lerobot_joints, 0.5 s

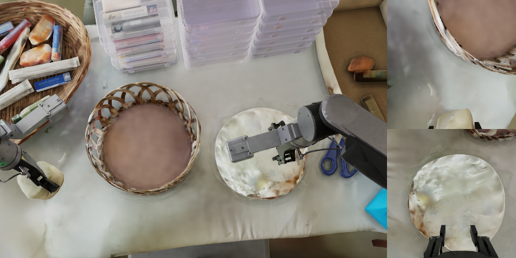R joints 42 54 -63 -112 -18 39 80, 332 -166 115, 0 12 -99, 98 21 3, 41. L joints -92 77 126 -101 -51 51 -41, 275 357 82, -17 -17 -97, -69 -68 24, 68. Camera 165 17 1042, 22 0 -98, -1 -100 0
{"right_j1.pos": 42.4, "right_j2.pos": 53.7, "right_j3.pos": -62.5, "right_j4.pos": -111.7, "right_j5.pos": -17.5, "right_j6.pos": 38.6, "right_j7.pos": 79.6, "right_grip.pos": 58, "left_j1.pos": -92.1, "left_j2.pos": 76.7, "left_j3.pos": 126.3, "left_j4.pos": -101.2, "left_j5.pos": -51.3, "left_j6.pos": 51.4, "left_j7.pos": -40.5, "left_grip.pos": 96}

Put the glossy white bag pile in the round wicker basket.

{"right_j1.pos": 51.3, "right_j2.pos": 50.6, "right_j3.pos": -72.9, "right_j4.pos": -108.2, "right_j5.pos": -15.5, "right_j6.pos": 39.1, "right_j7.pos": 79.0, "right_grip.pos": 57, "left_j1.pos": -90.7, "left_j2.pos": 75.9, "left_j3.pos": 126.5, "left_j4.pos": -100.0, "left_j5.pos": -52.1, "left_j6.pos": 49.8, "left_j7.pos": -39.6, "left_grip.pos": 39}
